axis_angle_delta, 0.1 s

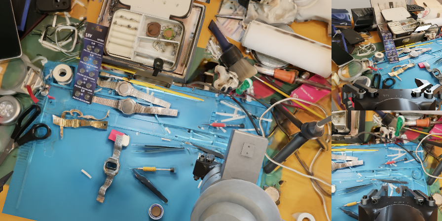R 440 -75 111, 32 2 -95, 6 -100 0, 26. L 306 324 124, 79 -24 -57, -29 -96 0, 103. Camera 355 0 770, 21 7 -98, 34 -94 0

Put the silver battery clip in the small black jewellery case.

right position: -0.9 -0.6 -1.8; rotation: 0.02 1.00 0.02 0.3; gripper: 2.5
